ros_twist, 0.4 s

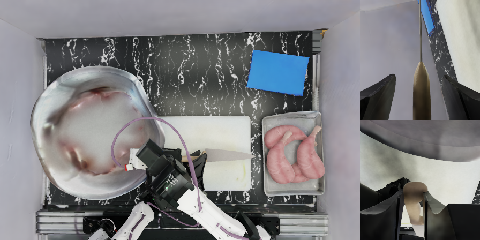R 308 32 135, -2 20 -98, 100 -7 -3, 25. L 306 -71 109, 50 -85 -19, -1 21 -98, 65. Camera 455 0 852, -2 1 -100, 0 -100 -1

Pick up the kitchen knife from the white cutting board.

right_twist: {linear: {x: 0.000, y: 0.000, z: 0.000}, angular: {x: 0.00, y: 0.00, z: 0.00}}
right_gripper: {position: 0.000}
left_twist: {linear: {x: 0.000, y: 0.000, z: -0.002}, angular: {x: 0.00, y: 0.00, z: 0.00}}
left_gripper: {position: 0.064}
